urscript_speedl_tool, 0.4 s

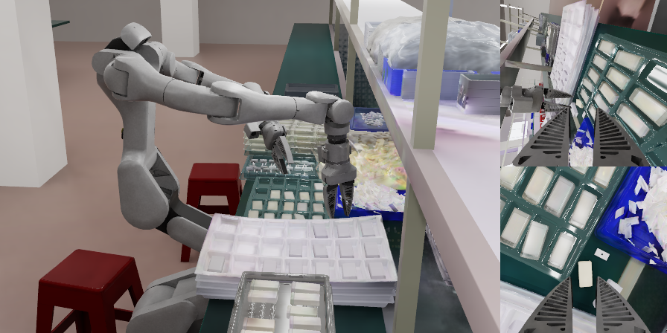R 273 747 1631, 9 99 5, 93 -10 36, 42. L 125 673 1856, 30 48 -83, -28 87 40, 45. Camera 808, 0 34 94, 100 0 0

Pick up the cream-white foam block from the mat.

speedl(in_tool([0.003, -0.001, 0.016, -0.02, 0.03, 0.02]), a=5) # right
rq_move(162) # right
speedl(in_tool([0.001, -0.004, 0.023, 0.00, 0.01, 0.01]), a=5) # left
rq_move(159) # left
